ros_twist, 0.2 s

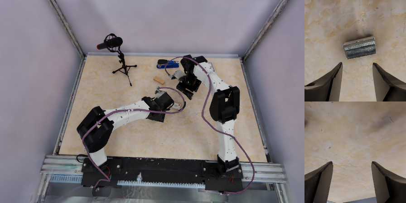R 410 -176 67, 0 0 -100, 83 -56 0, 61. L 260 34 56, 40 -7 -91, -22 -98 -2, 46. Camera -88 31 913, 46 3 -89, 4 -100 -1

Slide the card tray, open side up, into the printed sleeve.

right_twist: {linear: {x: 0.000, y: 0.000, z: 0.000}, angular: {x: 0.00, y: 0.00, z: 0.00}}
right_gripper: {position: 0.061}
left_twist: {linear: {x: -0.020, y: 0.035, z: 0.017}, angular: {x: -0.10, y: -0.18, z: -0.66}}
left_gripper: {position: 0.050}
